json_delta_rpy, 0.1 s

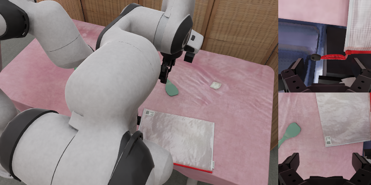R 345 -262 319, 4 1 -100, -100 3 -4, 85. L 110 -176 26, -21 -2 -98, 14 -99 0, 77. Camera -217 -372 943, 56 22 -80, 37 -93 0

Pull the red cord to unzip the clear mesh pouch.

{"left": {"position": {"x": -0.7, "y": -1.3, "z": -2.7}, "grip": 0.91}}
